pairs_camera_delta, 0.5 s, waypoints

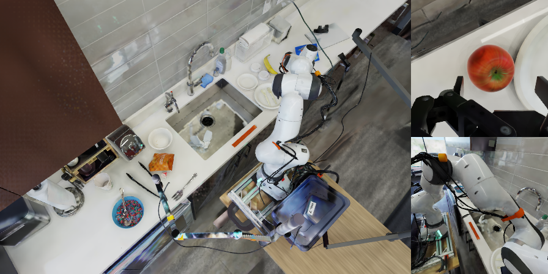R 606 -356 1811, -1 46 89, -96 25 -14, 87. Camera 1713, 0 -46 -89

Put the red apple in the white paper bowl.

position x=+4 y=+11 z=+26 rotation rx=-0.1 ry=+0.3 rz=-0.1 grip=+1
